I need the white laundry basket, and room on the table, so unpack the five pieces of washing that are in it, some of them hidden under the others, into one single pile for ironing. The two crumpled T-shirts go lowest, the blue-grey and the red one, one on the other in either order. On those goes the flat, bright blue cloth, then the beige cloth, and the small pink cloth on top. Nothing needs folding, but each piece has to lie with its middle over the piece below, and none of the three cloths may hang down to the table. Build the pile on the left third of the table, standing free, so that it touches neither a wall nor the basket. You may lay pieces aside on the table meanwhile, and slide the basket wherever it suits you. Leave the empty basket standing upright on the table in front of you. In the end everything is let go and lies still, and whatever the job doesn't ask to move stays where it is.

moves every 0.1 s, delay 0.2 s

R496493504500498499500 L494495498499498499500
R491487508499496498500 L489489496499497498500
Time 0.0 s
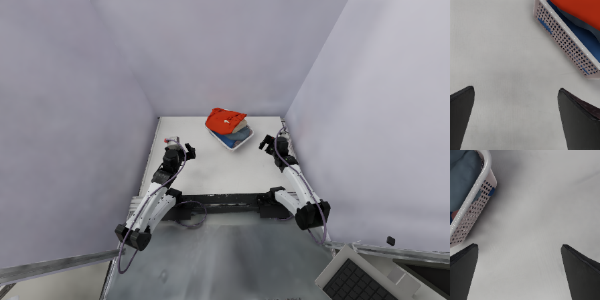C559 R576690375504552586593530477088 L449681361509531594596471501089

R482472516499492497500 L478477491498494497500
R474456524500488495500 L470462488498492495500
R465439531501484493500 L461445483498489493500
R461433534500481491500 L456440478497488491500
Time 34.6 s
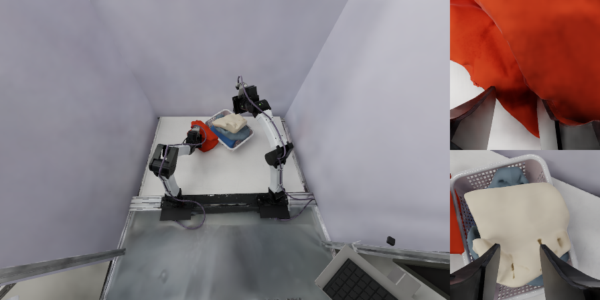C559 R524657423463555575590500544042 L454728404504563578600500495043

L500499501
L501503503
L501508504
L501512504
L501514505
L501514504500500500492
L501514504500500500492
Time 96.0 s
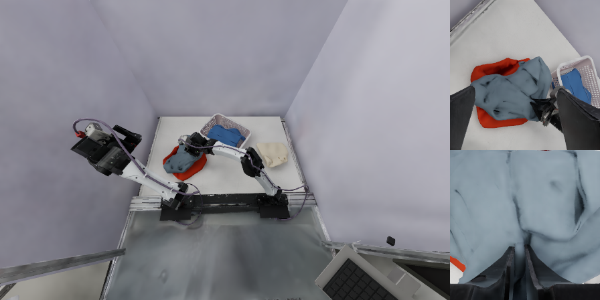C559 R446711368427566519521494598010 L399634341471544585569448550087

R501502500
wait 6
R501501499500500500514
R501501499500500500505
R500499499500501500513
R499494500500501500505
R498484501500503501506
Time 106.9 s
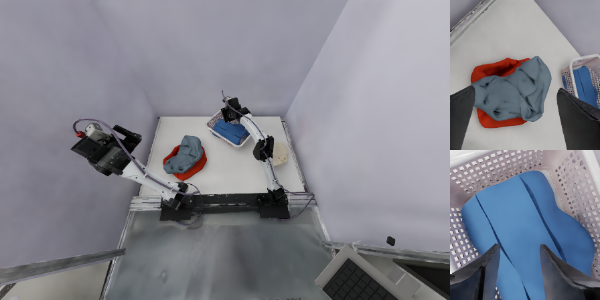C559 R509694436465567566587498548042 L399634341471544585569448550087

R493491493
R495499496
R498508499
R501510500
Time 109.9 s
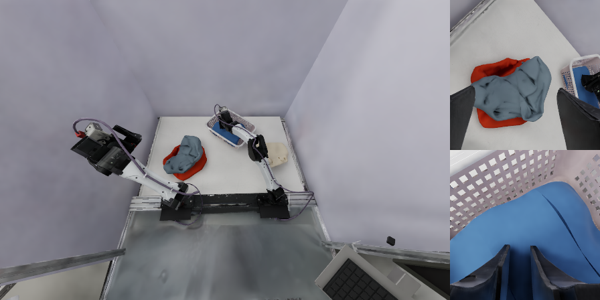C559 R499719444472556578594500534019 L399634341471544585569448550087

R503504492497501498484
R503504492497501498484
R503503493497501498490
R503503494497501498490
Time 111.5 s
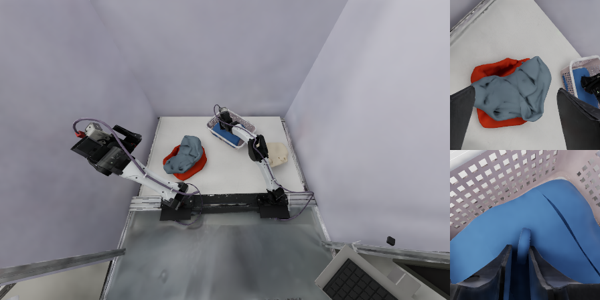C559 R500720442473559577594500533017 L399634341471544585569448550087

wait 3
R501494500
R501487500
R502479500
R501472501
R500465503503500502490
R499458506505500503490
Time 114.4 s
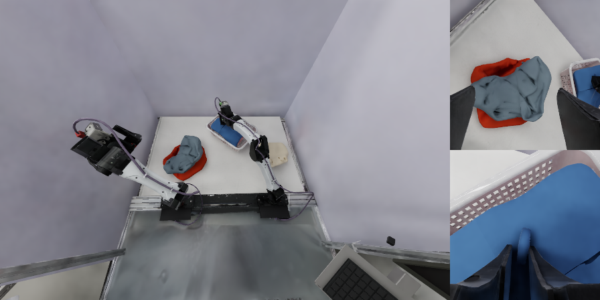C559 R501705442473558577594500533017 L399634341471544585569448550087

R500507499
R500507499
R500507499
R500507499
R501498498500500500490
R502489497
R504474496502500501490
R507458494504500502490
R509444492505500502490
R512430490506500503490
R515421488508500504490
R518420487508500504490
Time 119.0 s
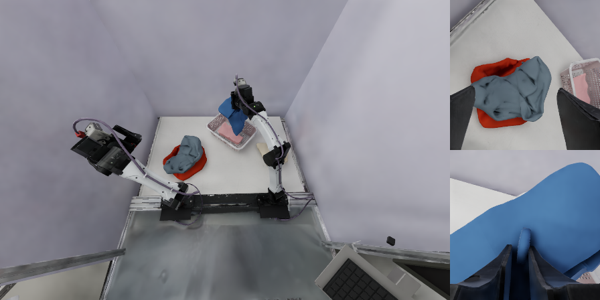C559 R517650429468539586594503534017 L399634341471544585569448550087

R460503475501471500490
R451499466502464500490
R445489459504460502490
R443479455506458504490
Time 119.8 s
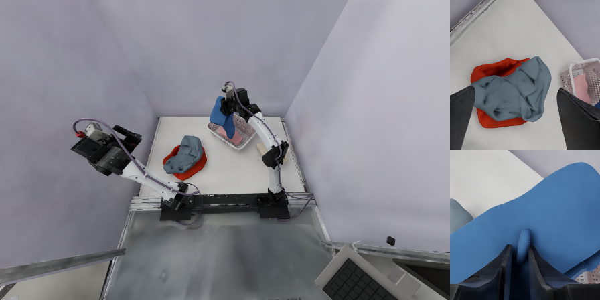C559 R496654418430539560566504575017 L399634341471544585569448550087

R447507451505458502490
R450512449506458503490
R450508451509459506490
R453504454511462508490
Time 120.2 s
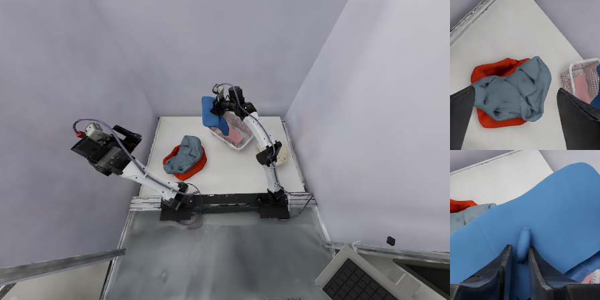C559 R481651408411532533535500594017 L399634341471544585569448550087

R455499456514464510490
R456499458510473508490
R457503459505482504490
R458508459500489501490
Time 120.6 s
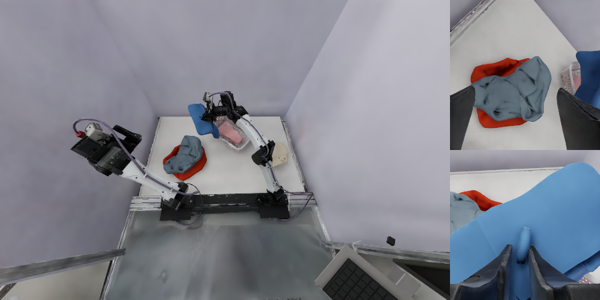C559 R469656399404527508507496600017 L399634341471544585569448550087

R459511460498493499490
R462515465497496497490
R465523471495499495490
R468530477494500494490
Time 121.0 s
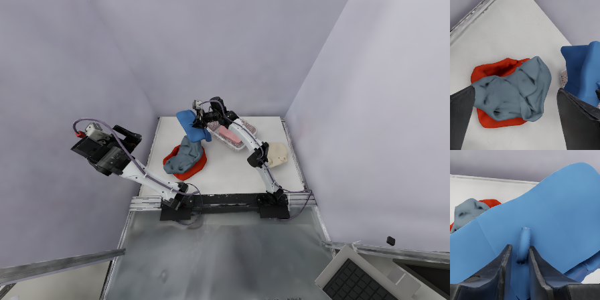C559 R455659387403525494492493599017 L399634341471544585569448550087

R471530478494501494490
R473525478495501495490
R474520477496501496490
R473519476496501497490
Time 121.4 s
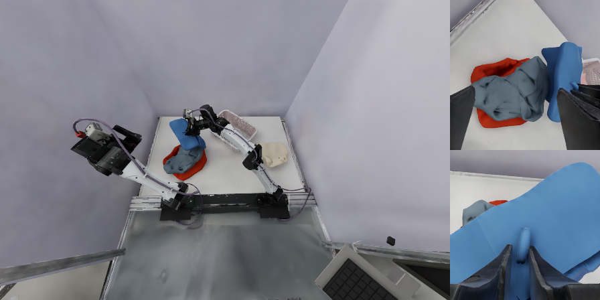C559 R443669378405531491490497599017 L399634341471544585569448550087

R472522476496501497490
R472525477496501497490
R472527477496501498490
R472527478496502498490
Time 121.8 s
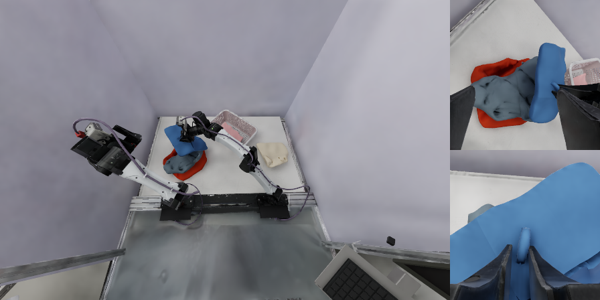C559 R435675371406533491489497599017 L399634341471544585569448550087

R473527478496502498490
R473530479496501498490
R474533479496501498490
R479529482497501498490
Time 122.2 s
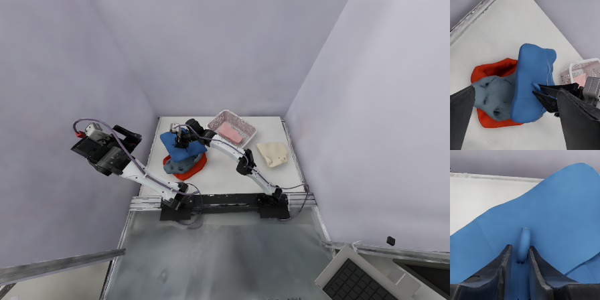C559 R427683364406534491490498599017 L399634341471544585569448550087

R484522484
R488519486499501499490
R490523489
R491528490500500497490
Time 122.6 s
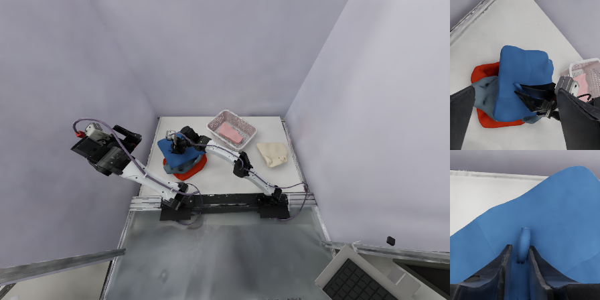C559 R421691360407536492490499600017 L399634341471544585569448550087

R491525489
R492522490
R493525489500499498490
R495522489500499497490
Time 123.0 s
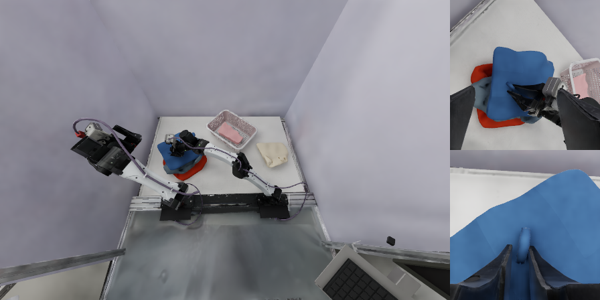C559 R418697359407536493492497600017 L399634341471544585569448550087

R497520490499499497490
R499517491499498496490
R500517491498498496490
R501517491498498496490
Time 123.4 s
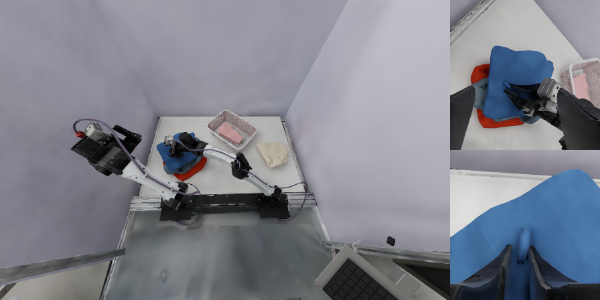C559 R417699358406535495493495600016 L399634341471544585569448550087

R500517491498498496490
R501516492498498496490
R501513493498499496490
R502512495498499496490
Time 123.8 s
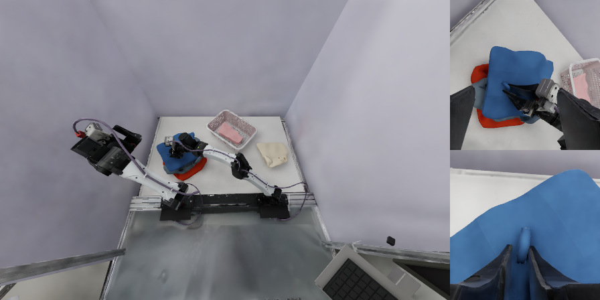C559 R416699357406535494492495600016 L399634341471544585569448550087

R502511496497499496490
R502509496498499497490
R502507497498500498490
R501504498
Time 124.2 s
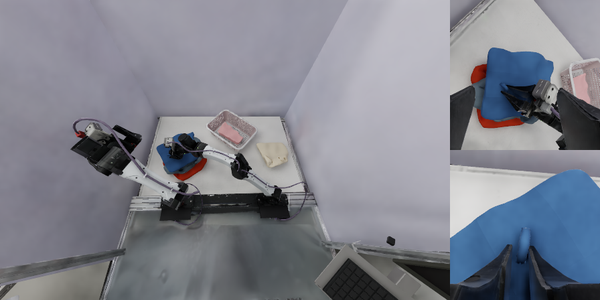C559 R416701357407536494491495599016 L399634341471544585569448550087

R501503498
R501502498
R501502498
R501502498
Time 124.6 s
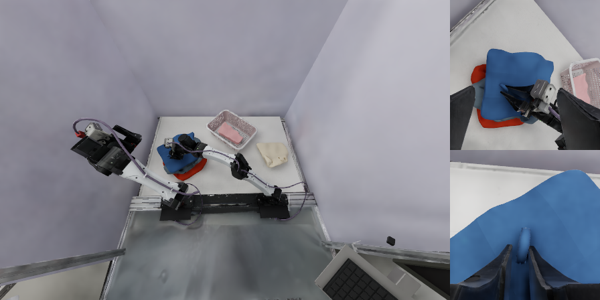C559 R416702356407537494491495599016 L399634341471544585569448550087

hold
hold
R500495500
R499488503
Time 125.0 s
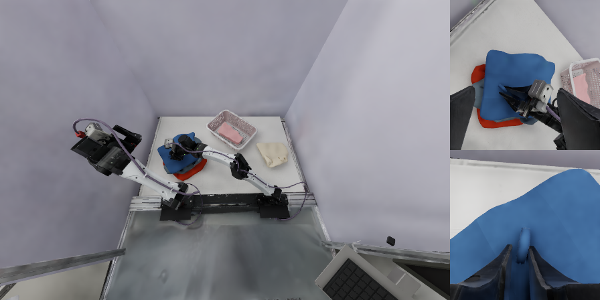C559 R417705356408539493491497600016 L399634341471544585569448550087

R499488503502499502490
R499488503502499502490
R498488503502499502490
R498490504502500503490
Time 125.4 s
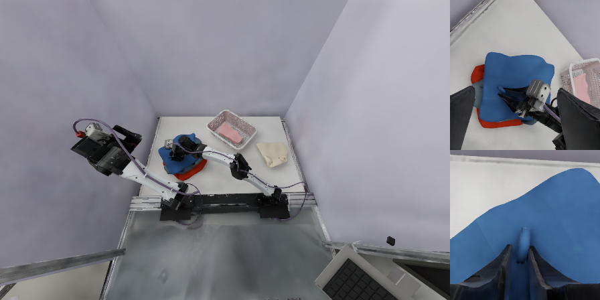C559 R417706355409540492491499600016 L399634341471544585569448550087

R498493504502500503490
R498496504502500502490
R498496504502500502490
R498496504502500502490
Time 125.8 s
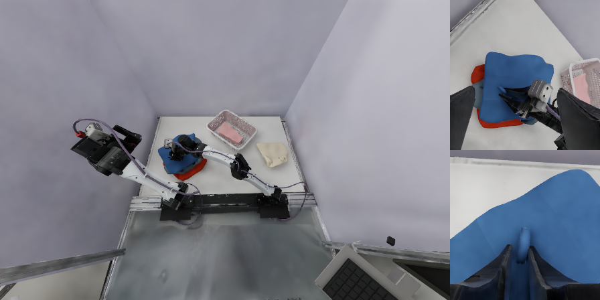C559 R417704355409540492491499600016 L399634341471544585569448550087

R498496503502500502490
R498496502
R498495502
R499496502
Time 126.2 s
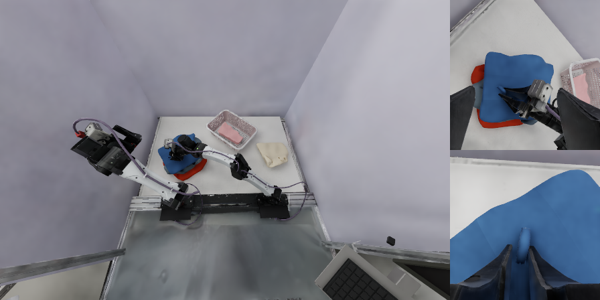C559 R417704355409540492491499600016 L399634341471544585569448550087

R499497501
hold
hold
hold
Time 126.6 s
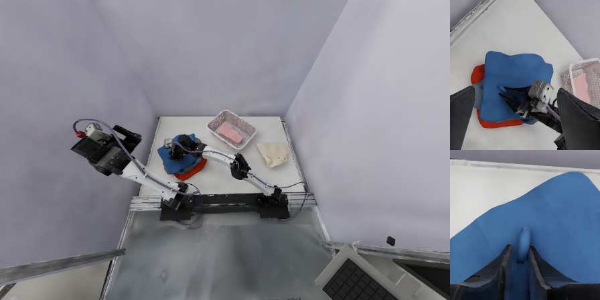C559 R417703355408539492490498600016 L399634341471544585569448550087

hold
hold
hold
R501501500500500500508
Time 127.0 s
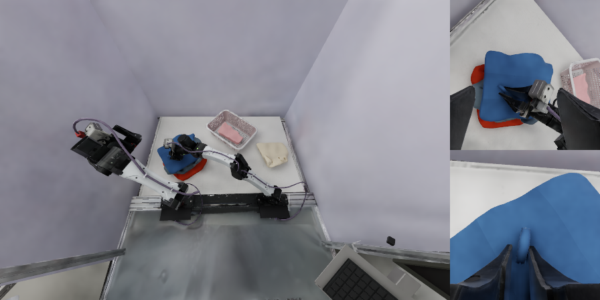C559 R416703355408538492490497599016 L399634341471544585569448550087

hold
R501502500500500500514
R501504500499500499511
R504496499499502498508
R506487498498503498500
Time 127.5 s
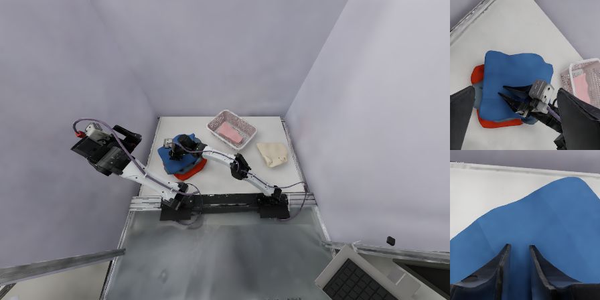C559 R416703355407537492490496599024 L399634341471544585569448550087

R509478497498504497500
R513469497498506497500
R522455494498508497500
R530439491498510498500
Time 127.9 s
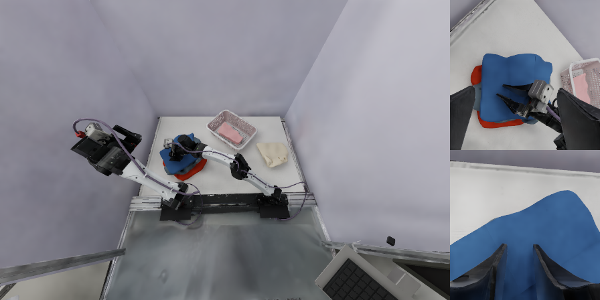C559 R416703355408537492490497599028 L399634341471544585569448550087

R546427484497512498500
R557421478496514499500
R570433480495518498500
R576445485495522498500
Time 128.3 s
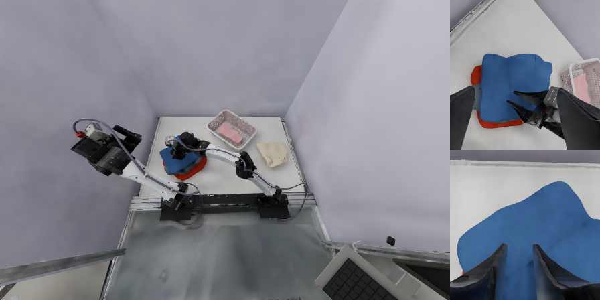C559 R425692353409542499497498600028 L399634341471544585569448550087

R582466499494530498500
R585483512493535498500
R586495522492540498500
R586499528493542498500
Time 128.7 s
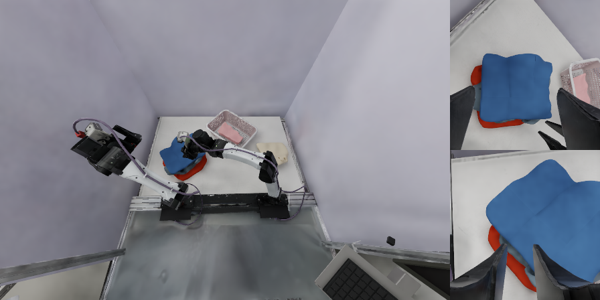C559 R449675348411544513514500599028 L399634341471544585569448550087

R588499534493544499500
R591499534493544499500
R594500532493544499500
R596504529492544498500
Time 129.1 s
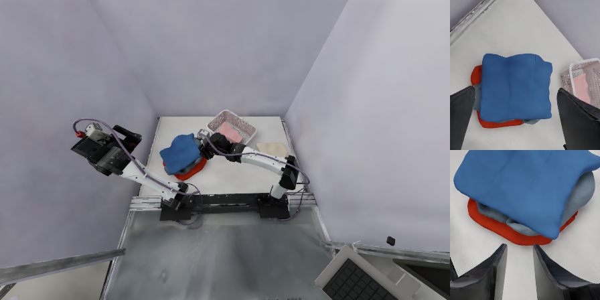C559 R473675353421547539547504588028 L399634341471544585569448550087

R597511527492544496500
R598517524491544495500
R599523522490544494500
R600527519490544494500
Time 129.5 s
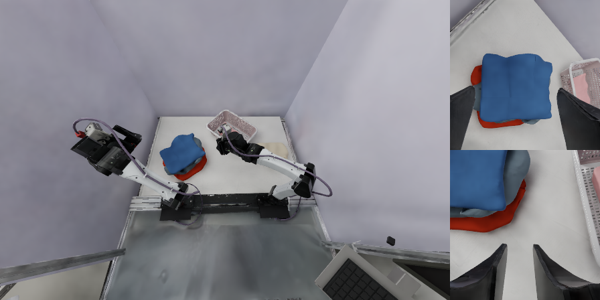C559 R499672362440548564576508565028 L399634341471544585569448550087

R600531517490544494500
R600533514490543494500
R598536512490543494507
R597538509491542494507
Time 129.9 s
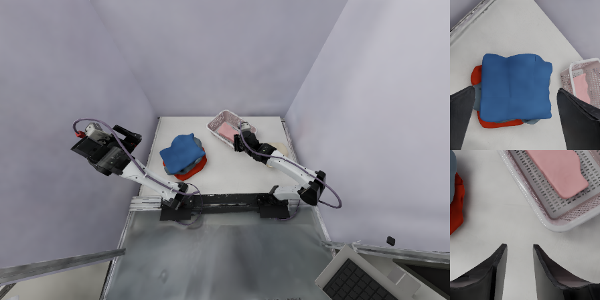C559 R522676369465553577593509536028 L399634341471544585569448550087

R595540507491542495509
R594542505491541495500
R591540504492541495506
R588538502493539495500
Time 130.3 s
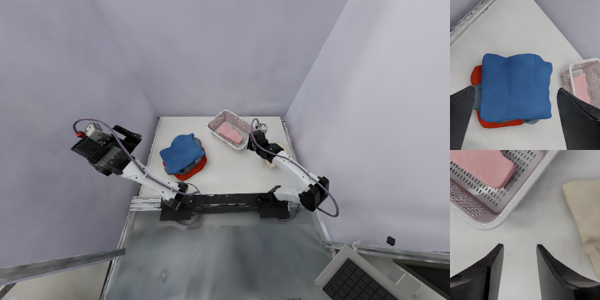C559 R553686376502560580599508492037 L399634341471544585569448550087

R575534501493534495505
R563531501494529495500
R545523500495522496500
R533518498497517496500
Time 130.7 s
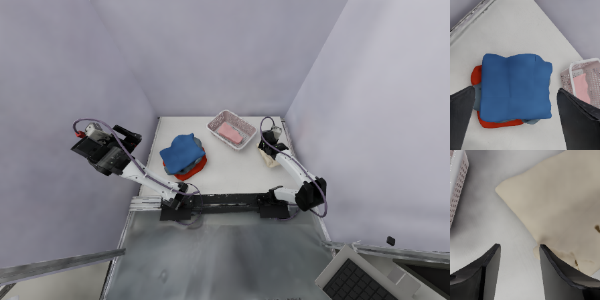C559 R577696378529565570591504458043 L399634341471544585569448550087

R522511496498512497500
R516509494498509497500
R513508493497508497500
R512509492497507497500
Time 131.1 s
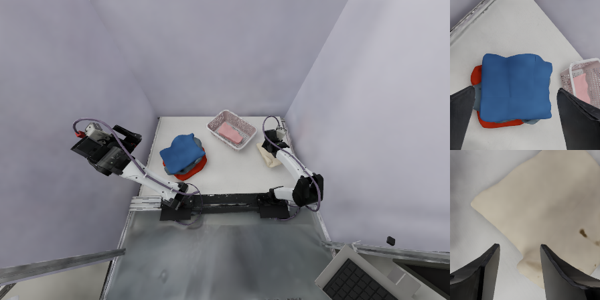C559 R584699380537565566586503448043 L399634341471544585569448550087

R511509492497507496500
R511509492497507496500
R510508493497506497500
R508506494497504498500
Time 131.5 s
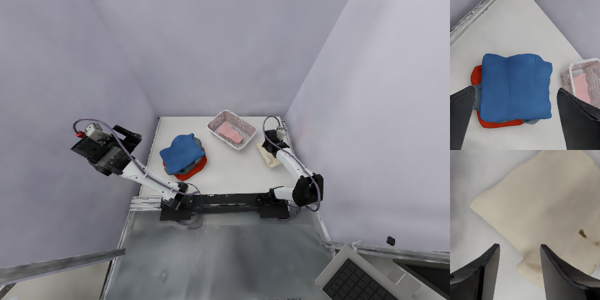C559 R585700380539565565585503447043 L399634341471544585569448550087

R505504494497503498500
R503503495498501499500
R500502497
R499501498
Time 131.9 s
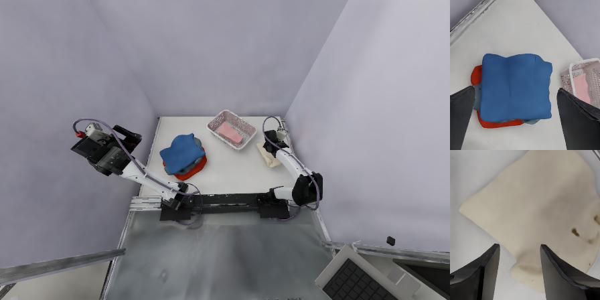C559 R587701379543565562582500443043 L399634341471544585569448550087

hold
hold
R498499501
R498499501
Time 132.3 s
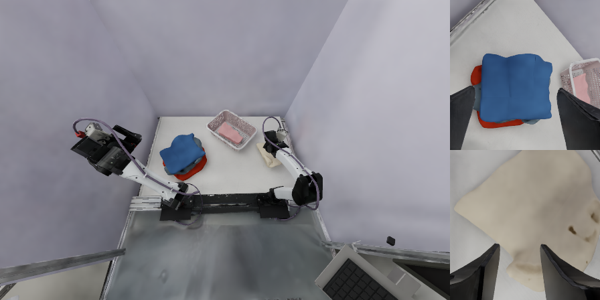C559 R588702378544566561582499442043 L399634341471544585569448550087

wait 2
R502507504
R505515507
R510530514
R513541521500497500500
R510545522501496501500
R505542523503495501500
R498531519506494502500
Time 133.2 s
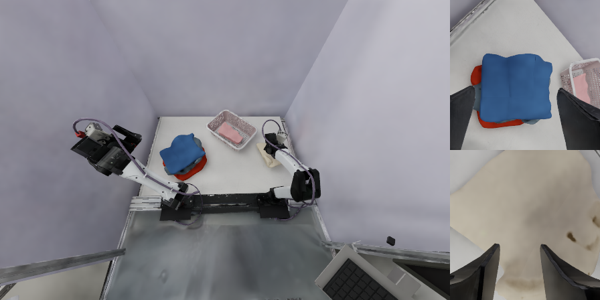C559 R592712379546567557580496440043 L399634341471544585569448550087

R494523517507495502500
R492517513507496502500
R492514510506497501500
R493509508505497501494
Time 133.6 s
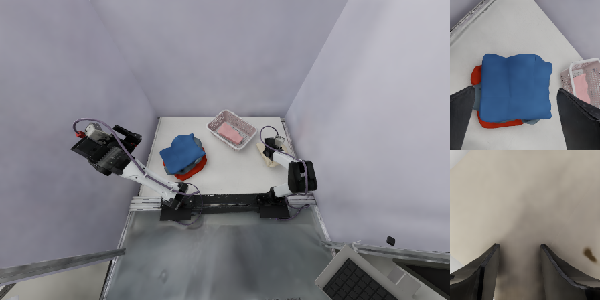C559 R594724380545568557581495442043 L399634341471544585569448550087

R494506507504497501494
R493505505502497501477
R493506504501497501481
R493506503500497501468
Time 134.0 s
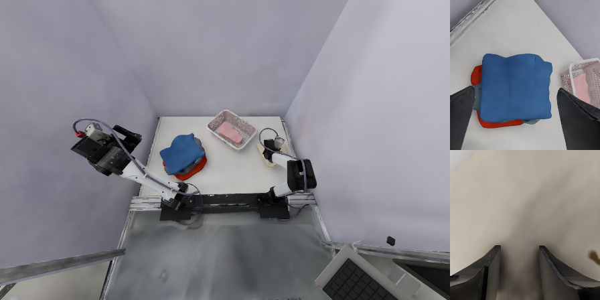C559 R594727381546565561581498441036 L399634341471544585569448550087

R493506502499497501470
R493506502499497501470
R493506502499497501470
R494505501499497502490
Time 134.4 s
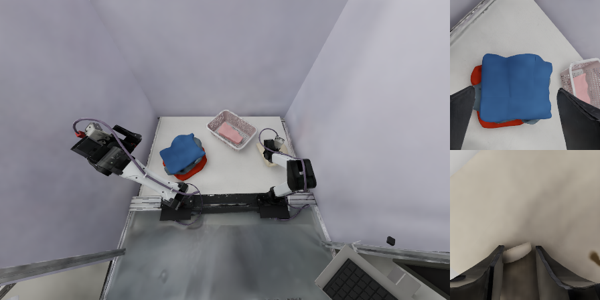C559 R594727382546565561581498441031 L399634341471544585569448550087

R495505500499497502490
R495504499499497502490
R496504499499498502490
R496504499
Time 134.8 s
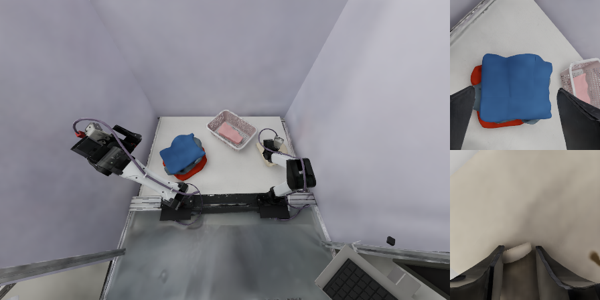C559 R593727383546564562581498442031 L399634341471544585569448550087

R497503499
R497503498
R497503498
R498503498
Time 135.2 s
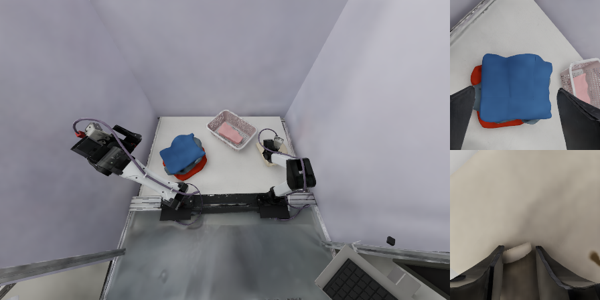C559 R593727383545564562582499442031 L399634341471544585569448550087

R499503498
R499503497
R499503497
R499502497
